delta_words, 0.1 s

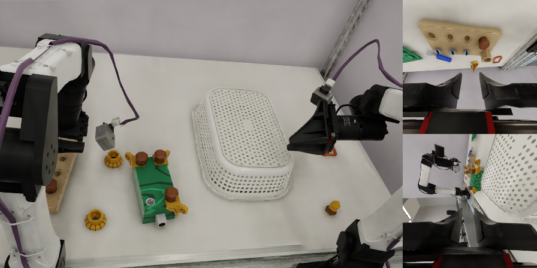R 312 543 543, -96 26 8, 27 94 22, 31. L -227 614 494, -22 97 -7, 15 -4 -99, 47. Camera 731, 14 71 69, 98 -19 0

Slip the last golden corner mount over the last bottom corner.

R right 0 tipaway 0 open 1 L left 87 down 10 near 14 tipaway 2 ccw 10 tipleft 6 close 2
